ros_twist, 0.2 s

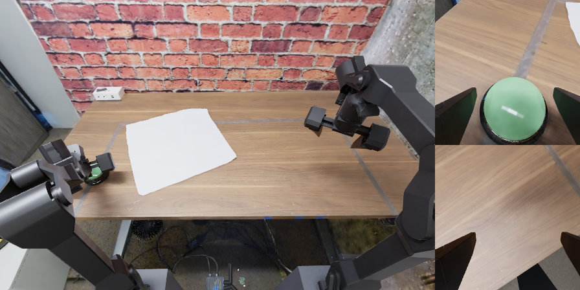R 340 -306 219, 29 -21 -93, -56 -83 1, 86. L 384 497 61, 70 29 -65, 38 -92 0, 75. Camera -73 37 642, 69 0 -73, -2 -100 -1

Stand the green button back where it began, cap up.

right_twist: {linear: {x: 0.000, y: 0.000, z: 0.000}, angular: {x: 0.00, y: 0.00, z: 0.00}}
right_gripper: {position: 0.086}
left_twist: {linear: {x: 0.002, y: 0.001, z: -0.003}, angular: {x: 0.10, y: -0.23, z: 0.01}}
left_gripper: {position: 0.086}
